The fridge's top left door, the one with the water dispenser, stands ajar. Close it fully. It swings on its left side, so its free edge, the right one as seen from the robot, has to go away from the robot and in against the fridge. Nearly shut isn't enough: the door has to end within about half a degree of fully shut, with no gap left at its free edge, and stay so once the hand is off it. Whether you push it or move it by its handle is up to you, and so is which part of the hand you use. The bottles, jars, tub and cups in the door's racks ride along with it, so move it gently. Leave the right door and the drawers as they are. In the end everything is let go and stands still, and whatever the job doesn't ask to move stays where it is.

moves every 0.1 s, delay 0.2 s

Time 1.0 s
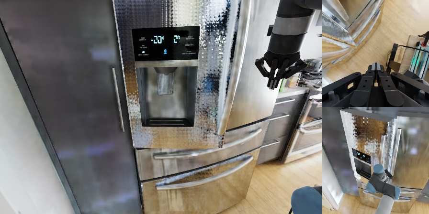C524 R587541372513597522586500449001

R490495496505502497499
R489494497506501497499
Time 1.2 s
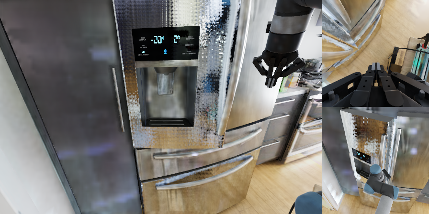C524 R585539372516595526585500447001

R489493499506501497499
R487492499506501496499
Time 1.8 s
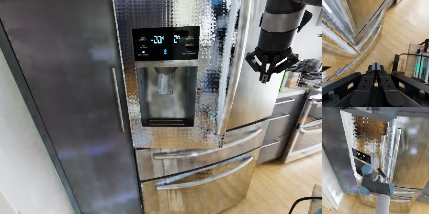C524 R578534371522591536584501446001

R488493501505499497499
R486492502506499497499
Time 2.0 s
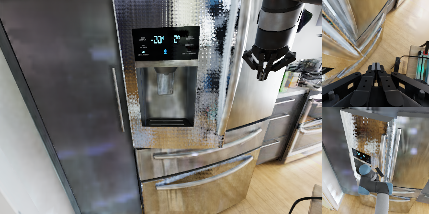C524 R576533371524589539584502445001

R486491503506499497499
R486492503506499497499
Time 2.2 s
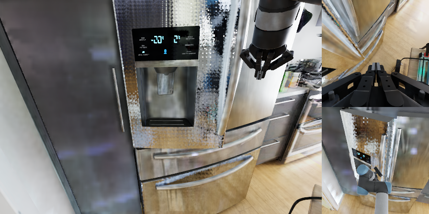C524 R574531372525587542584502446001

R486491503505499497499
R491495501504499498499
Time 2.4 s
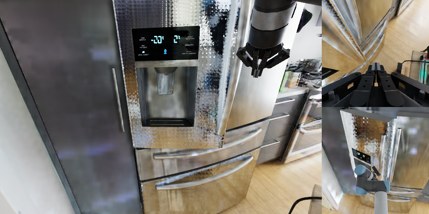C524 R571530372527585546584503446001

R491494502504499498499
R490495503504498498499
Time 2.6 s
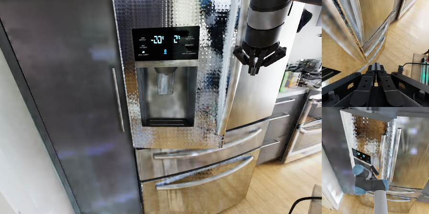C524 R569528373528583549585503447001

R486493504505497497499
R486493504506496497499
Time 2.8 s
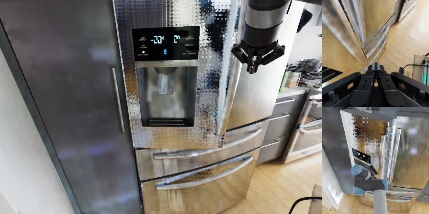C524 R568527373528581551585503448001

R486492504506496497499
R488493503505497497499
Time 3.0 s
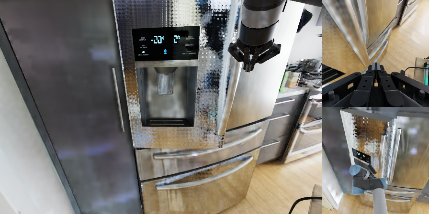C524 R566526374528580553586503449001

R489494504505497497499
R488494505505496497499
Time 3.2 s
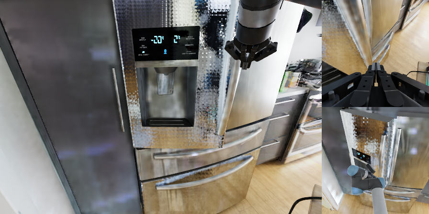C524 R563524375528576558588504452001

R486493506506495497499
R486494505505494497499
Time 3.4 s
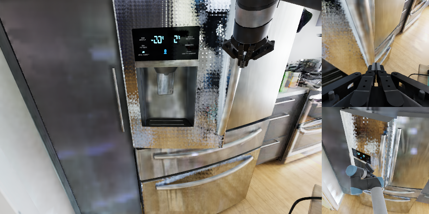C524 R561522375529574561588504454001

R488493505505495497499
R489494505505494497499
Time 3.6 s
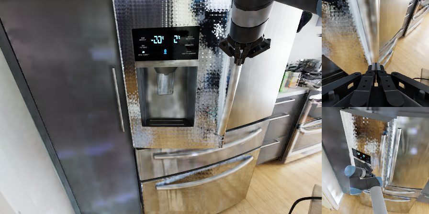C524 R558521376528571565590504457001

R489495506506493497499
R487494506507492497499
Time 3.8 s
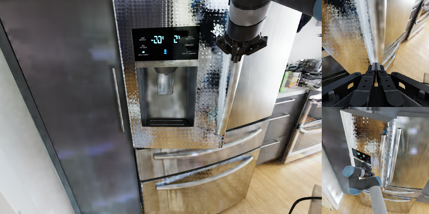C524 R557519377527569567591505459001

R488496506506493497499
R488496506506492496499
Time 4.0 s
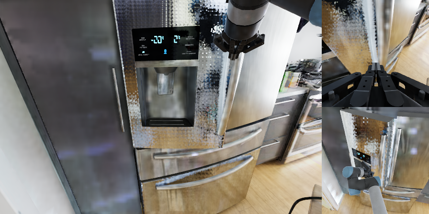C524 R554517379524565572593505464001

R489497507506491496499
R489496507507490496499
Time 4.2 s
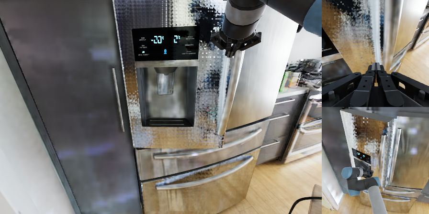C524 R552515380522561576595505469001

R492499505504493497499
R493499505505492497499
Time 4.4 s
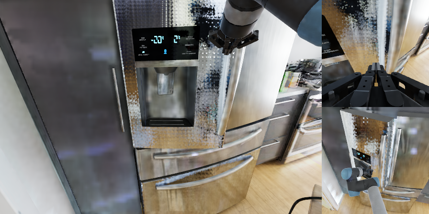C524 R550513381519558579596505473001

R492499506505490497499
R490496507507489497499
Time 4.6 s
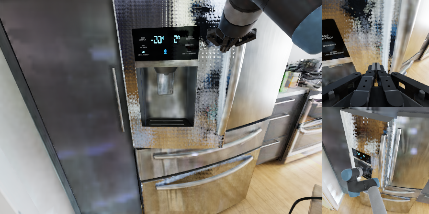C524 R548511382515554583598504479001

R490496508507488496499
R491496508508487496499
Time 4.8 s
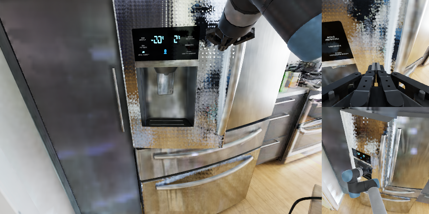C524 R547510384510550586599504486001

R494499507506489496499
R497502503503495498499
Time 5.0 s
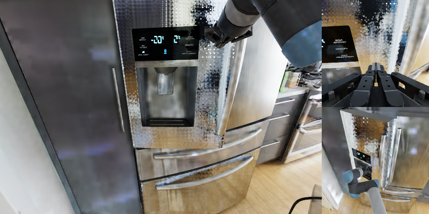C524 R545508385505546589600502493001

R500505500
R501507499
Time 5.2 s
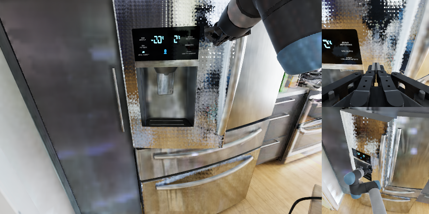C524 R544507386500542591600501500001

R501507500
R501507500
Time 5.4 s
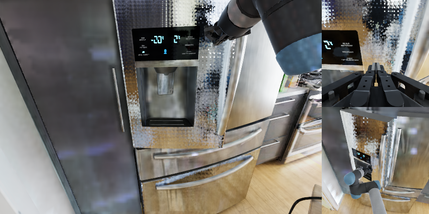C524 R544506387500541591600501500001

R500504500
R500503500
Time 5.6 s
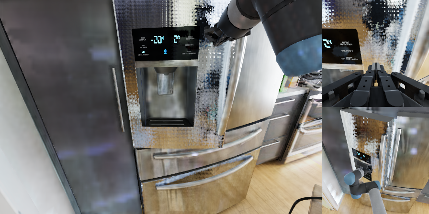C524 R544507387500542591600500500001

hold
hold
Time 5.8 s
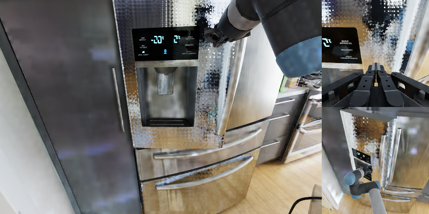C524 R544508386500542591600500500001

hold
hold
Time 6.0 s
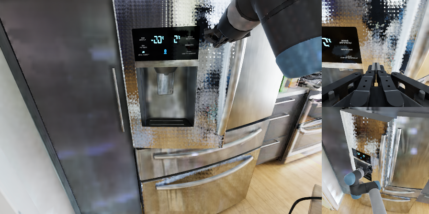C524 R544508387500542591600500500001

R500501501
R500501502
R500502508
R500503513
R500504517
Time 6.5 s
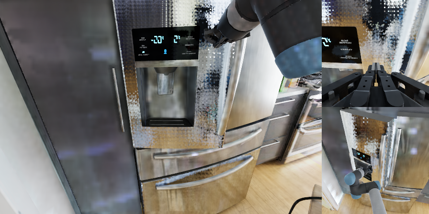C524 R544508387500542591600500500001

R499503516
R499502515
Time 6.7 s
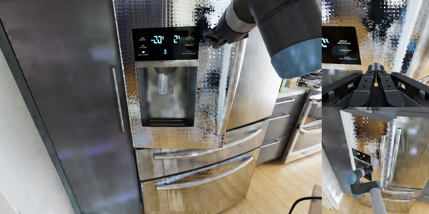C524 R544509390500542591600500500001

R499501515500499500499
R500500516
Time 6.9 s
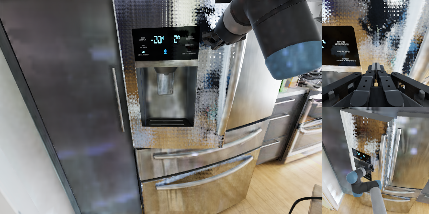C524 R544511392500542591600500500001

R500498513
R499497511
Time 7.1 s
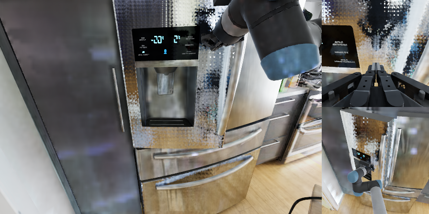C524 R544512395500543590600499500001

R499496509
R499496508
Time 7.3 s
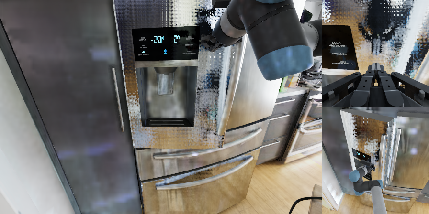C524 R544512397500543590600499501001

R499495506
R499494505
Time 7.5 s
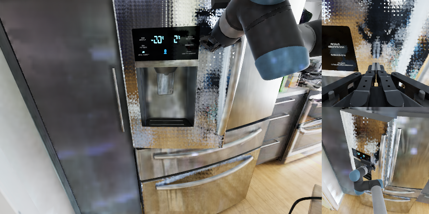C524 R544513398500543590600499501001

R499494506
R500494506
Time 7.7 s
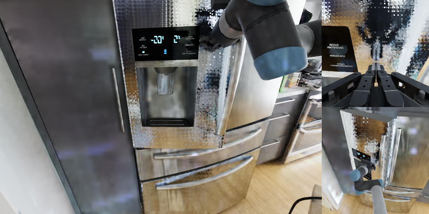C524 R544513399500543590600499501001

R500495506501499501499
R500494505
